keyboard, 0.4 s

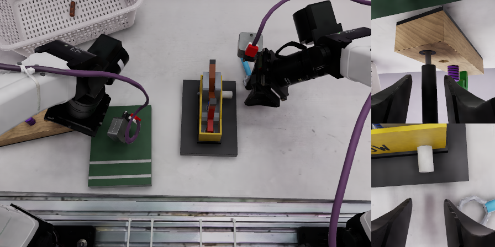R 134 637 315, -76 65 4, 11 7 99, 36. L -272 624 272, -41 90 12, -27 0 -96, 38. Camera 690, -1 93 36, 100 1 0

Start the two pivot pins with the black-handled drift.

R> a1 f1 s1 L> x1
